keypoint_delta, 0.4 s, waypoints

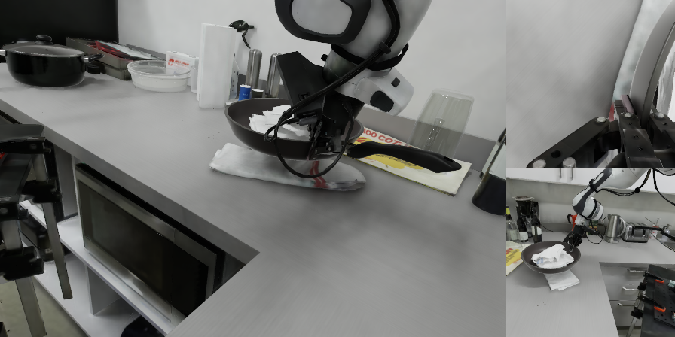R 144 211 544, -7 90 42, -20 -43 88, 7. Camera 312, 6 43 90, 99 -14 0

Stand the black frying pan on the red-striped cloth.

R514548498494499501498505489
